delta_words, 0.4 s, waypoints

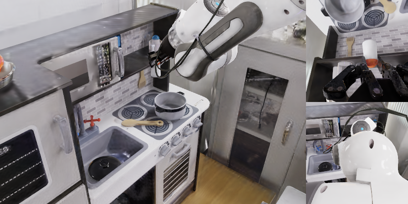R 8 428 910, -42 71 57, -81 -1 -59, 29. Camera 737, 0 54 84, 100 1 0

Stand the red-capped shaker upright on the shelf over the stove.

R left 27 up 39 ccw 3 close 29
